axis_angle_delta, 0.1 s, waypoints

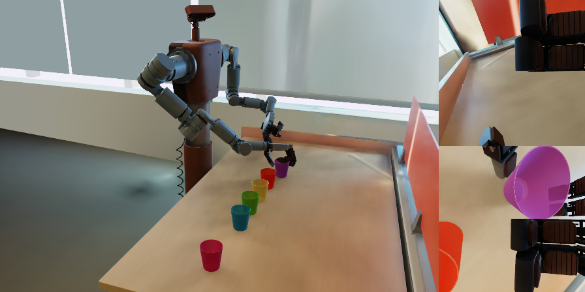R 462 12 66, 4 -14 -99, -95 -32 0, 70, tips -73 -65 114, -91 -146 119, -68 -159 116, -14 -82 62, 6 -92 53. L 362 368 87, 83 32 -46, 31 -95 -11, 146, tips -81 47 121, -118 210 87, -92 222 83, -12 83 61, 8 92 53. Base. Head -31 54. Camera 896 -1811 842, -37 86 -34, 92 39 0

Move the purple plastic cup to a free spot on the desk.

right position: -0.2 0.2 0.0; rotation: 0.84 0.53 -0.04 0.6; gripper: 3.7; thumb: 0.2 0.0 -0.1; middle: 0.3 0.6 0.0; ring: 0.0 0.0 -0.1; little: 0.0 0.0 -0.1
left position: 0.0 0.0 0.0; rotation: -0.38 0.83 0.40 0.1; gripper: 14.7; thumb: 0.1 0.0 0.0; index: 0.0 0.0 0.0; middle: 0.0 0.0 0.0
base: 0.0 0.0 0.0
head: 0.1 -0.1
